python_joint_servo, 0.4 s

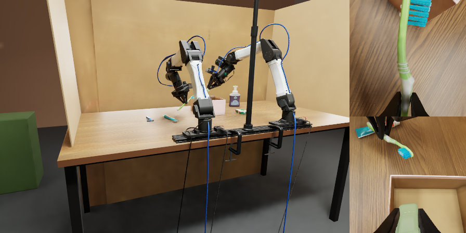R joints 19 112 97 -47 -36 -56, 419 -4 186, 17 68 -71, 98 -15 10, 20. L joints 0 119 97 -68 24 56, 398 176 99, -1 -41 -91, -84 -50 24, 10. Camera -877 726 337, 91 -34 -23, -35 -94 0
right.servo_j([0.339, 1.956, 1.686, -0.815, -0.629, -0.980])
right.gripper.move(0.020)
left.servo_j([-0.003, 2.075, 1.701, -1.195, 0.424, 0.983])
left.gripper.move(0.010)

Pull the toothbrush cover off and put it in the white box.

right.servo_j([0.317, 2.232, 2.070, -0.995, -0.507, -1.064])
right.gripper.move(0.000)
left.servo_j([-0.015, 2.194, 1.880, -1.252, 0.263, 0.599])
left.gripper.move(0.000)
